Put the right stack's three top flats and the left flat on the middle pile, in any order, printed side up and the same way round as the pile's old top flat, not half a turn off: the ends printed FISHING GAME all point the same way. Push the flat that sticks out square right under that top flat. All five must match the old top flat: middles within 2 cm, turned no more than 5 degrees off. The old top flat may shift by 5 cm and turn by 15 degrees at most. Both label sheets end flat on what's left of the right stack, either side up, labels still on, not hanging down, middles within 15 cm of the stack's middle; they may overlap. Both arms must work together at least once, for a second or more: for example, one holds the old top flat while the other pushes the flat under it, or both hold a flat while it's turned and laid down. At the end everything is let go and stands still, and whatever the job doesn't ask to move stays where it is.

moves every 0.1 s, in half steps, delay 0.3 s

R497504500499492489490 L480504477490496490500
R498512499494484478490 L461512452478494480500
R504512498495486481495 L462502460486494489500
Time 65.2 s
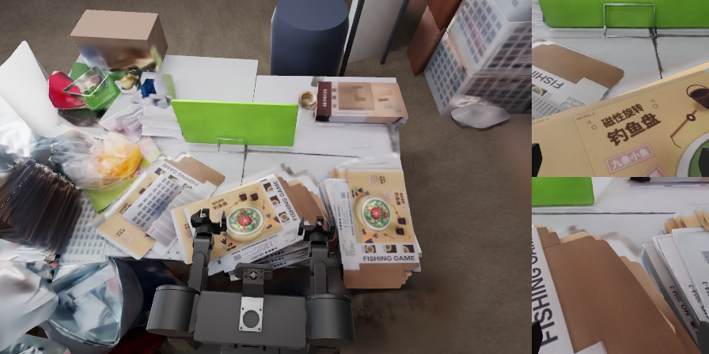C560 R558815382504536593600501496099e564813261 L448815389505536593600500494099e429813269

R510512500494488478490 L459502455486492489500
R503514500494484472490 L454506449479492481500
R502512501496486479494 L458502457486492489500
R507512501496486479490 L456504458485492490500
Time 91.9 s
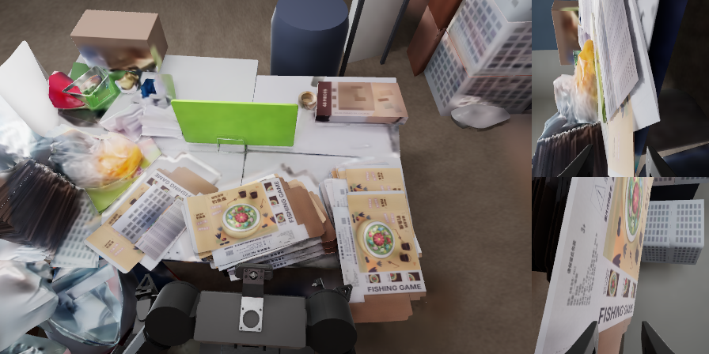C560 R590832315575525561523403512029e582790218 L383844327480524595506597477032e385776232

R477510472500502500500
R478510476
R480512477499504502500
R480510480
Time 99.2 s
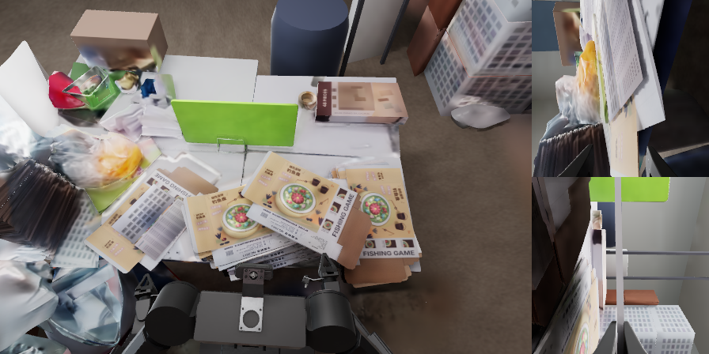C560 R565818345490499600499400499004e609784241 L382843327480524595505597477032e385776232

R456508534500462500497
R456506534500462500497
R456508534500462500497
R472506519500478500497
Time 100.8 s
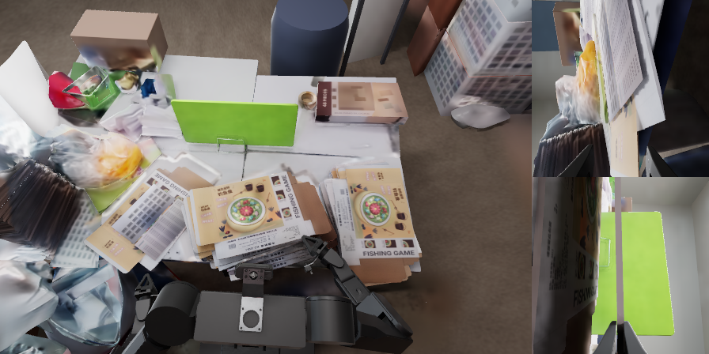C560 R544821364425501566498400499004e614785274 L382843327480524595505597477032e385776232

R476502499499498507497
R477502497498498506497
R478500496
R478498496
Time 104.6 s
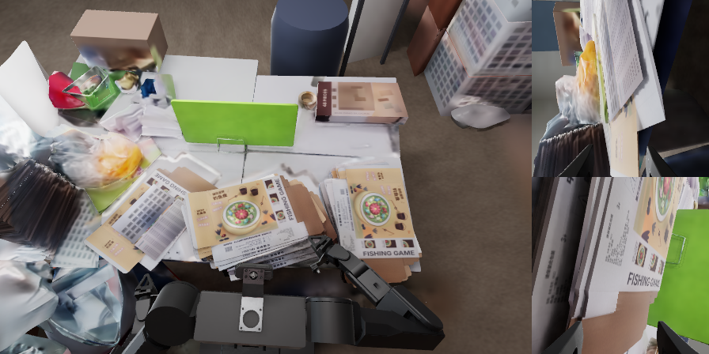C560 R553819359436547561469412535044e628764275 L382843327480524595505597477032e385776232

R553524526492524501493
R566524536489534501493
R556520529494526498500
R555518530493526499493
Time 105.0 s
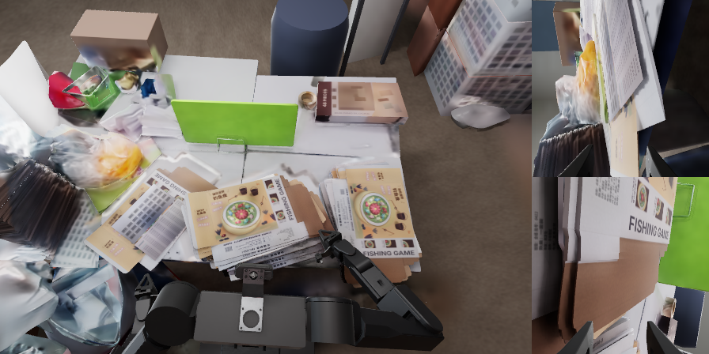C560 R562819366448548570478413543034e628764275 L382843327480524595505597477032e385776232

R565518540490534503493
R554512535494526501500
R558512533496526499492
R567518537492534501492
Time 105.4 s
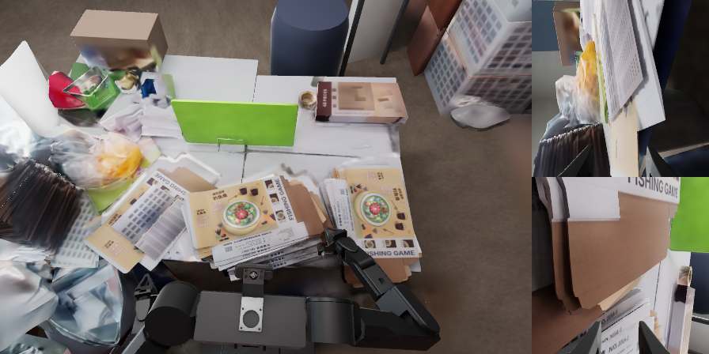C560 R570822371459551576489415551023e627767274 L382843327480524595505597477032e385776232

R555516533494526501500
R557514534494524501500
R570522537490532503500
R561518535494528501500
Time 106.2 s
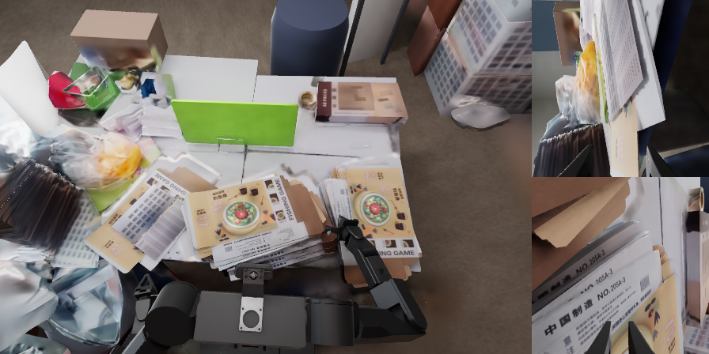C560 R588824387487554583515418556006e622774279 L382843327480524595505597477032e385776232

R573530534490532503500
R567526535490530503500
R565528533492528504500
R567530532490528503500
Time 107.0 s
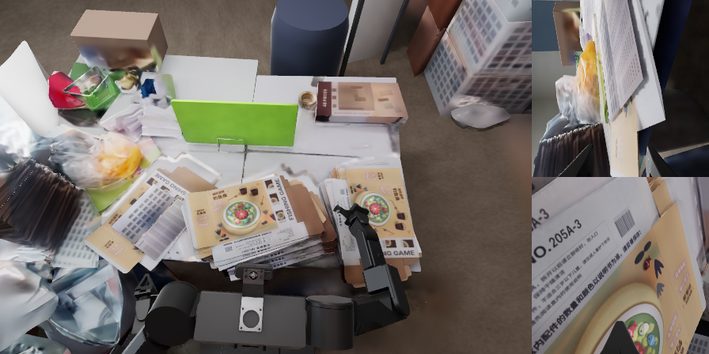C560 R606828403512560579539424551000e615781291 L382843327480524595505597477032e385776232

R540522511493516502500
R535516510496514502500
R533522500494512501500
R530522498493510499500
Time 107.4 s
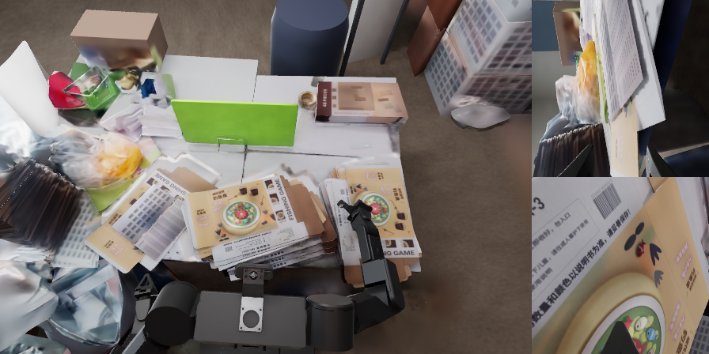C560 R611830406518561577545425549000e613781295 L382843327480524595505597477032e385776232

R528520499493510499500
R529516502494508501500
R528518499494508501500
R526518495496508499500
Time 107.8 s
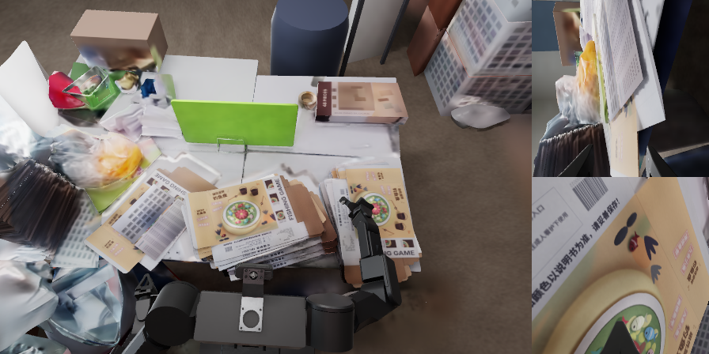C560 R614831409522563575549426547000e611782298 L382843327480524595505597477032e385776232

R519516492496506499500
R516514490496504499500
R516512490
R516512490
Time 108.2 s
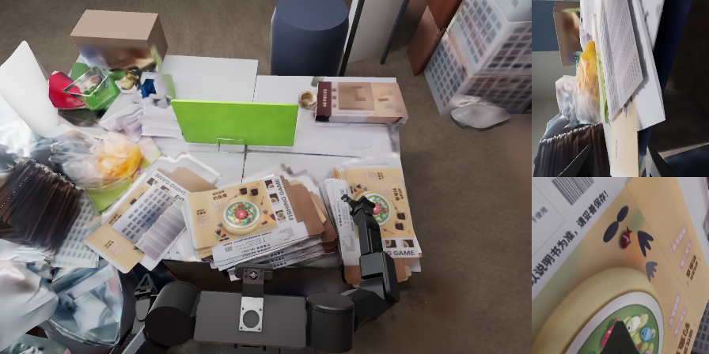C560 R616832411524563574551427546000e610781301 L382843327480524595505597477032e385776232

R516512490
R512512491
R509508492
R507506495
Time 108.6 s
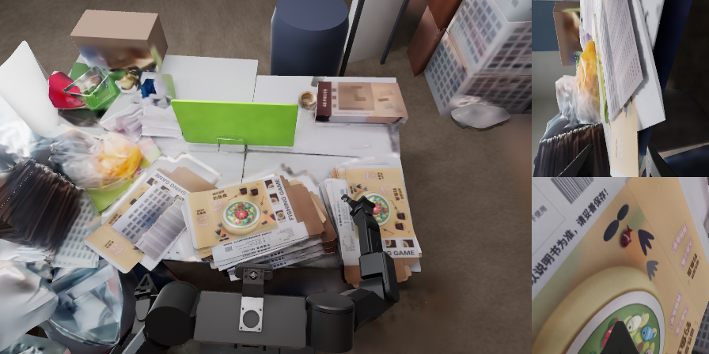C560 R617832411525563573551427546000e610782301 L382843327480524595505597477032e385776232

R504502498
R504502498
hold
hold
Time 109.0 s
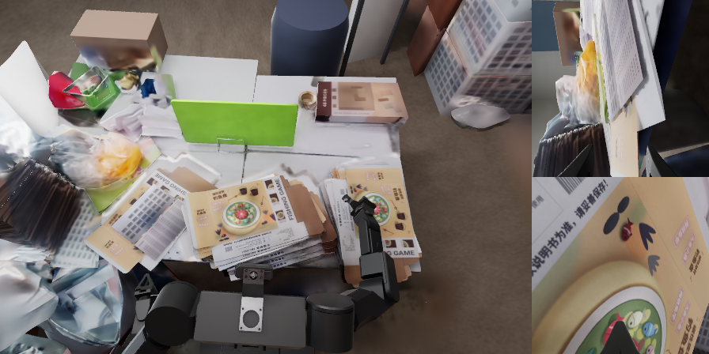C560 R618833411525564573552428545000e610782301 L382843327480524595505597477032e385776232

R498524493
R494546488
R490556484
R484552485493498502500
R487534490
R492526491
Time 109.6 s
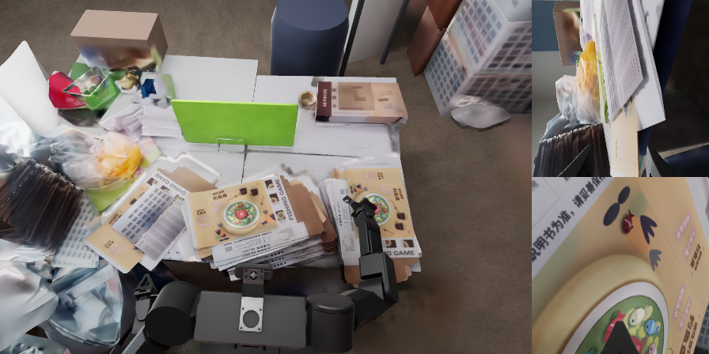C560 R619836410526563573552427544000e609782301 L382843327480524595505597477032e385776232

R490522474
R488524457
R489522433497502500500
R494524414496508499500
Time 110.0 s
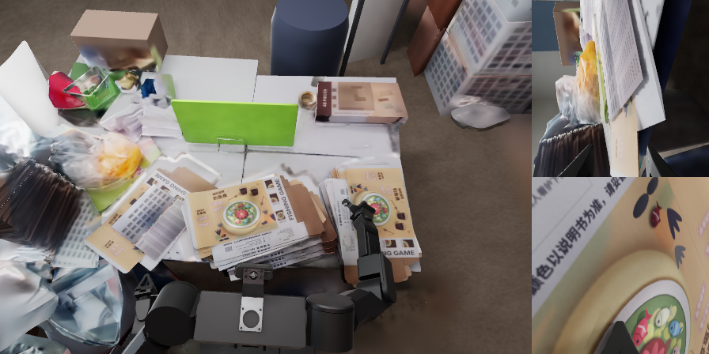C560 R619840409526563573552427545000e608784301 L382843327480524595505597477032e385776232

R499524423494506501500
R498524425494506501500
R498524418493510499500
R497524426493506499500
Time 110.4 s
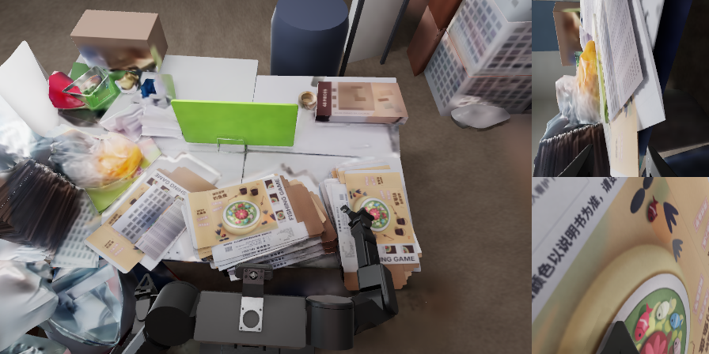C560 R617840400529561573554426541000e609787291 L382843327480524595505597477032e385776232

R497524426493504502500
R497524416493508502500
R496524424493506499500
R495524425493506499500
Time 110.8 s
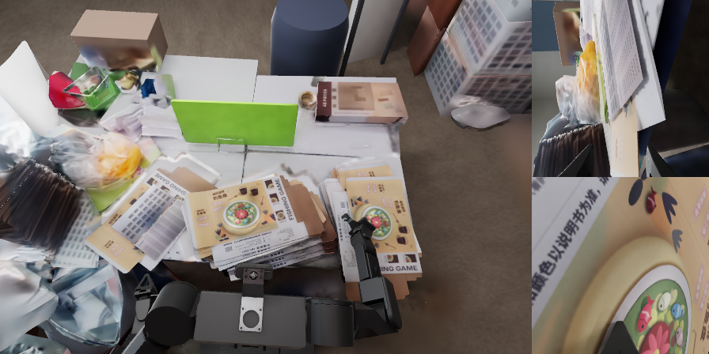C560 R618841389534561571556426537000e610788280 L382843327480524595505597477032e385776232

R494524417493508502500
R494524427493506502500
R494524427492506501500
R496524418492510501500
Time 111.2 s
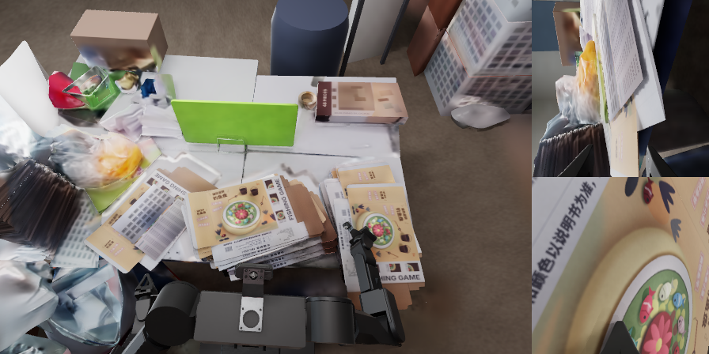C560 R618841377539561569559426533000e611789270 L382843327480524595505597477032e385776232

R492524425493506502500
R490522441493500502500
R493522451493498502500
R492500455493498502500
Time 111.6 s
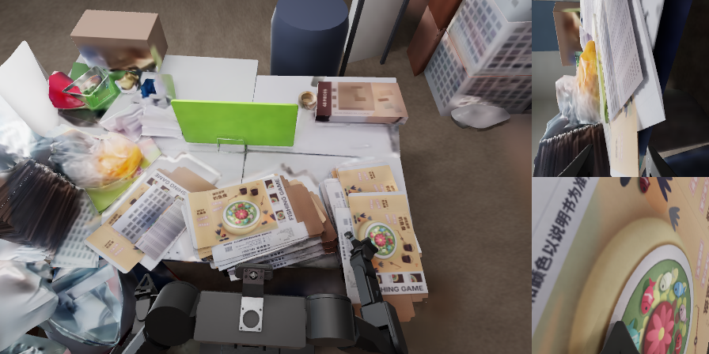C560 R619842365543561566561426529000e611788260 L382843327480524595505597477032e385776232

R494478465493500502500
R483458469500502487500
R474440477508504473500
R449446471511502473514
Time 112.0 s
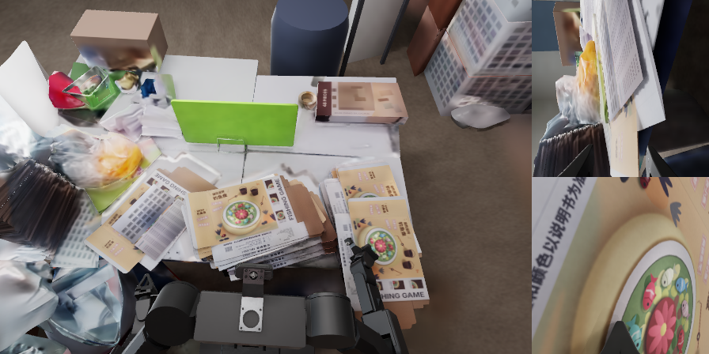C560 R618842358543563564562428530000e611787254 L382843327480524595505597477032e385776232

R436466458510502477506
R428498439506500489508
R432510434505500494500
R447508438503500492500
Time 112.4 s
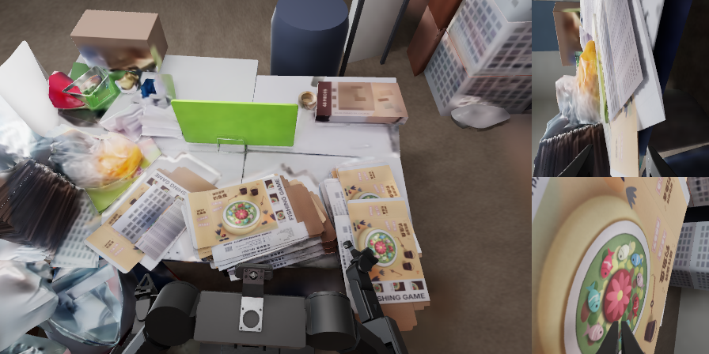C560 R617832351559550563547415524005e610785248 L382843327480524595505597477032e385776232

R444510441501500496507
R447508438503502492507
R447508438502502494505
R445514434501502496508
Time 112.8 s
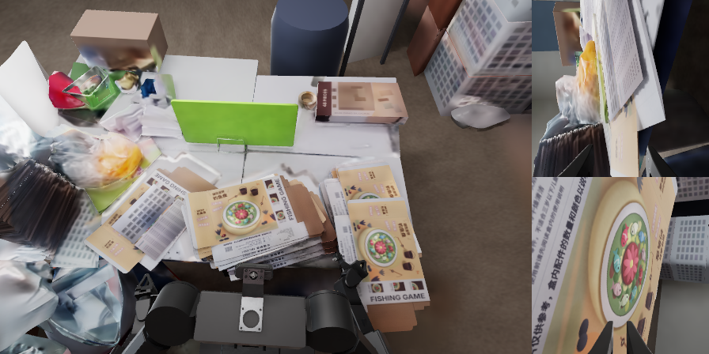C560 R608832339564542564539410520010e604787239 L382843327480524595505597477032e385776232

R448508437503500492507
R450512438502502494500
R449514435502502494508
R452512435502502494508
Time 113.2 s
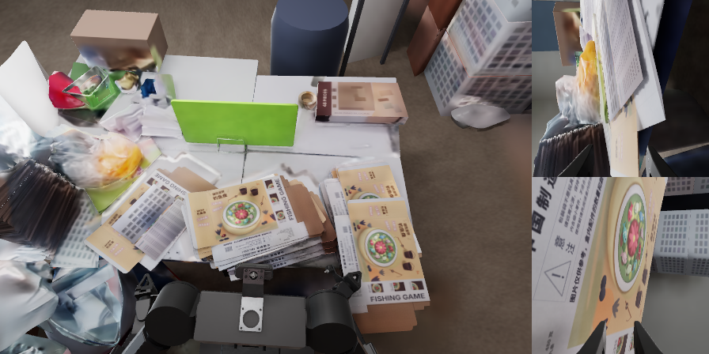C560 R601832327569534563532407516019e597788230 L382843327480524595505597477032e385776232

R458520434497504495505
R470518457
R475512467498502499507
R478506470501500496507
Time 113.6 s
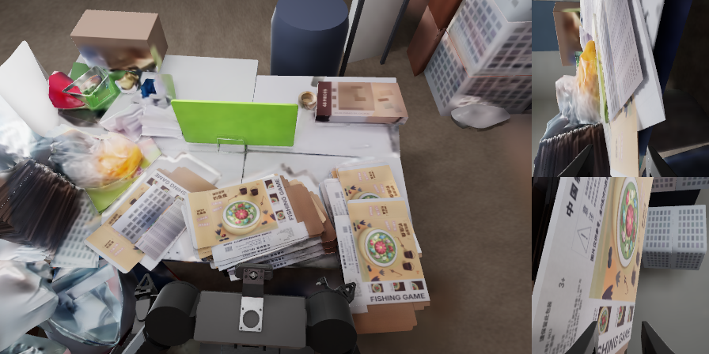C560 R593832316573527563525404512027e590788222 L382843327480524595505597477032e385776232

R473514463500502497500
R476514466
R478512476
R482506481498500499500
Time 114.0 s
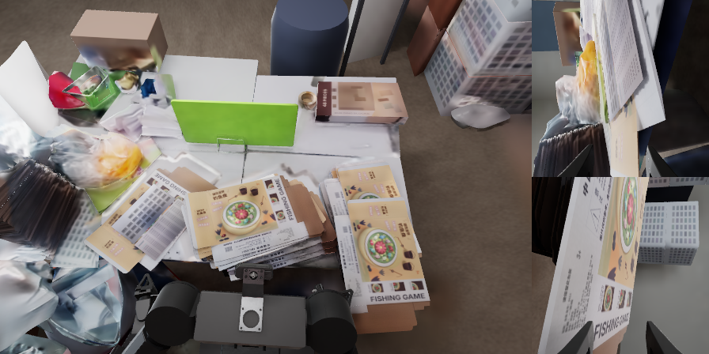C560 R590833310575523562521403511033e586788218 L382843327480524595505597477032e385776232

R484506482
R482508481500500500500
R483508479
R484510482
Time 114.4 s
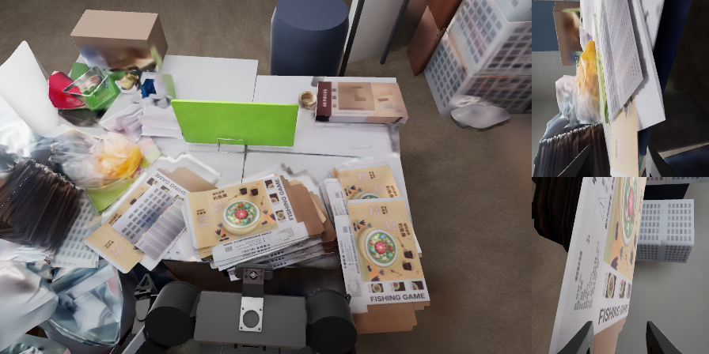C560 R588834306576522562519402511033e583787215 L382843327480524595505597477032e385776232

R486508489
R489506494
R491504495
R491504495
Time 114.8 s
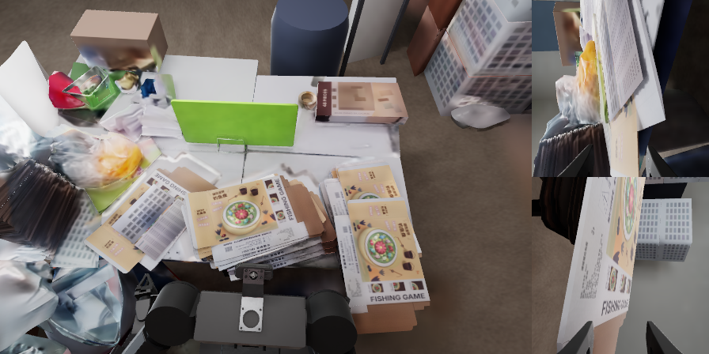C560 R587834303576521562518402510033e581787214 L382843327480524595505597477032e385776232

R490504497
R492502497
R495502496
hold
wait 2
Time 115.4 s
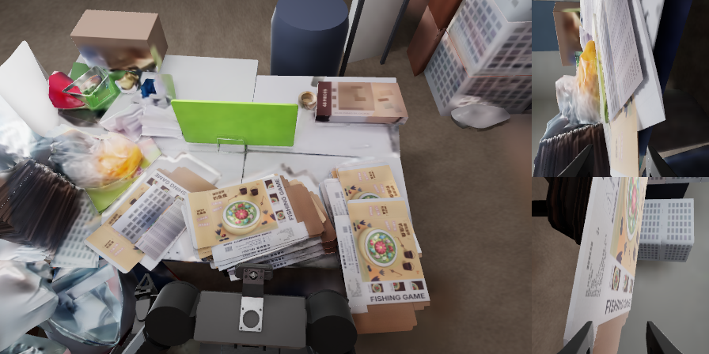C560 R586835303576522562519402511033e581787213 L382843327480524595505597477032e385776232

hold
R500522497510504485500
R501546493519506472500
R512574494513510477500
R529564502510508477500
R543536513505504484500
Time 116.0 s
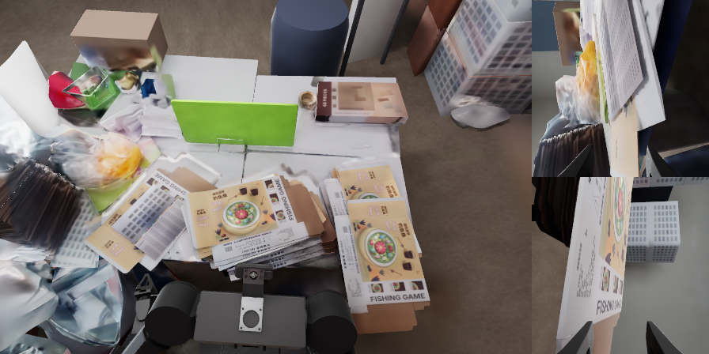C560 R585833302576514564514401505033e579787213 L382843327480524595505597477032e385776232

R541524519499504494500
R537504521
R537498521
R532494517
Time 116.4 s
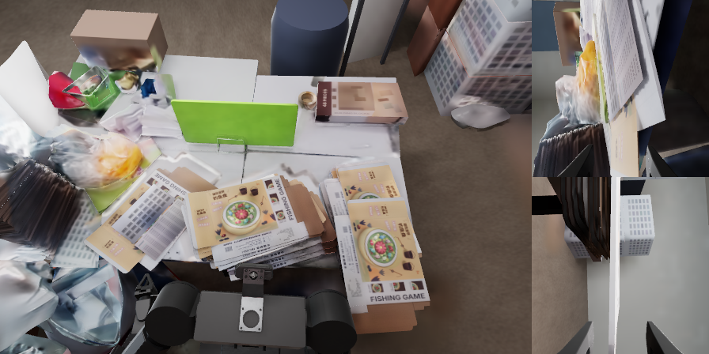C560 R587845302579498561501400496033e572797221 L382843327480524595505597477032e385776232

R533492516
R530492516
R534492519
R535492520
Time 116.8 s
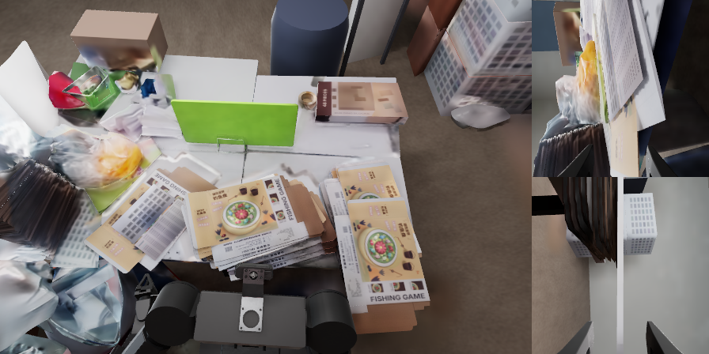C560 R589846304580499561502400496033e573798223 L382843327480524595505597477032e385776232

R535492520
R530492516
R526490513
R523492510
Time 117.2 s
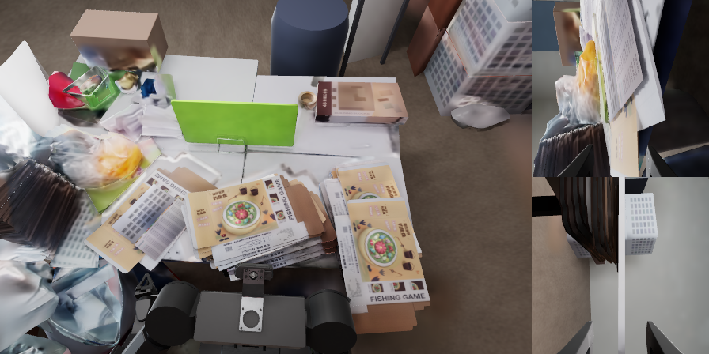C560 R591846306580499561502400496033e574798224 L382843327480524595505597477032e385776232

R523492510501502496467
R523492510501502496467
R520490510502500497481
R515494507
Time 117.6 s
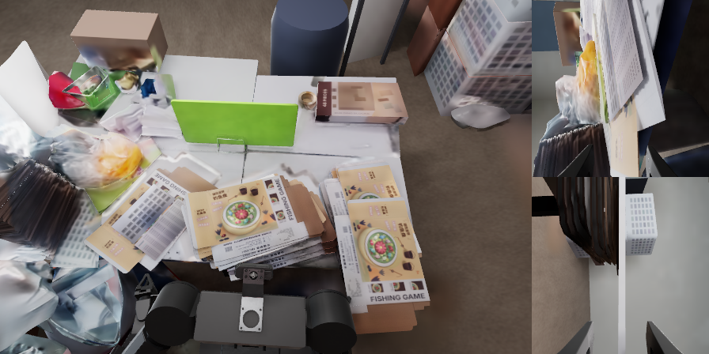C560 R592846307580499561502400496026e575798225 L382843327480524595505597477032e385776232

R510496503
R506498502
R503498502
hold
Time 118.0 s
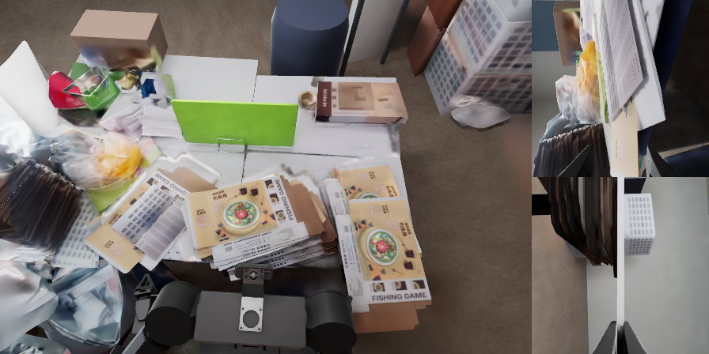C560 R594846308580498561500400496004e576798226 L382843327480524595505597477032e385776232

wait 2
R504480501
R509464502
R513430500
R512410494500500500497
